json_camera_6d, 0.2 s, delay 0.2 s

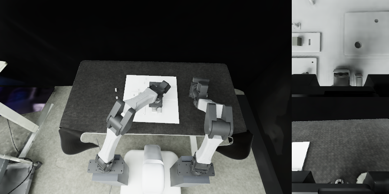R 333 -32 1103, 10 -44 89, 99 9 -6, 33. L 57 67 1046, -1 15 99, 100 6 0, 29. Camera 969, -1 -52 -85
{"right": {"position": [0.333, -0.032, 1.103], "rotation": [0.057, -0.895, -0.443, 0.994, 0.094, -0.063], "gripper": 0.033}, "left": {"position": [0.057, 0.067, 1.046], "rotation": [0.057, -0.987, 0.148, 0.998, 0.058, 0.004], "gripper": 0.029}}

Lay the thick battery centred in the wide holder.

{"right": {"position": [0.334, -0.028, 1.123], "rotation": [0.058, -0.898, -0.437, 0.993, 0.096, -0.066], "gripper": 0.034}, "left": {"position": [0.057, 0.068, 1.047], "rotation": [0.058, -0.987, 0.150, 0.998, 0.059, 0.005], "gripper": 0.018}}
